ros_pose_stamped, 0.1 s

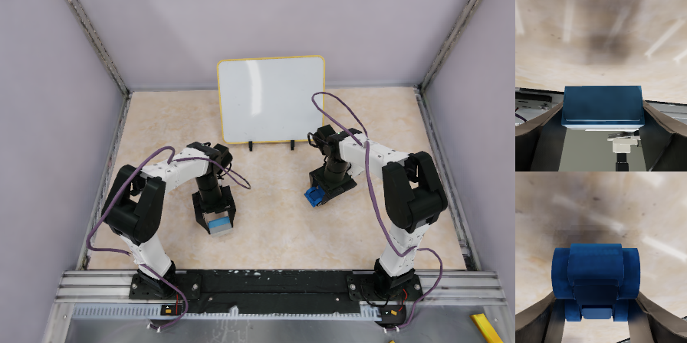R 276 -152 35, -3 -1 -100, -87 -49 4, 55. L 170 157 52, -30 -8 -95, 30 -95 -2, 62. Camera -168 8 960, 49 4 -87, 1 -100 -4
right_pose: {position: {x: 0.2765, y: -0.1517, z: 0.0350}, orientation: {x: 0.863, y: -0.505, z: -0.012, w: 0.014}}
right_gripper: {position: 0.0554}
left_pose: {position: {x: 0.1698, y: 0.1574, z: 0.0520}, orientation: {x: 0.976, y: 0.151, z: -0.157, w: 0.016}}
left_gripper: {position: 0.0621}

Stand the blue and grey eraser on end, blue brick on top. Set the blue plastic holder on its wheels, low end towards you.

right_pose: {position: {x: 0.2806, y: -0.1500, z: 0.0468}, orientation: {x: 0.865, y: -0.501, z: -0.002, w: 0.002}}
right_gripper: {position: 0.0147}
left_pose: {position: {x: 0.1707, y: 0.1574, z: 0.0603}, orientation: {x: 0.977, y: 0.151, z: -0.151, w: 0.020}}
left_gripper: {position: 0.0219}
